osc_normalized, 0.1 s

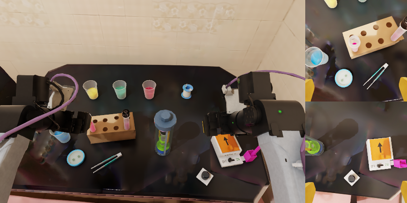R 275 -231 289, 48 5 -88, 14 -99 2, 93. L 277 253 277, 58 -6 -81, -11 -99 -1, 93. Camera -61 -31 788, 64 4 -77, 7 -100 0

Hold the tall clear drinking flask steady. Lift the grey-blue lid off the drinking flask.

[-0.001, 0.093, 0.006, 0.000, -0.030, 0.049, -1.00, -0.005, -0.063, -0.023, -0.012, -0.047, -0.056, -1.00]
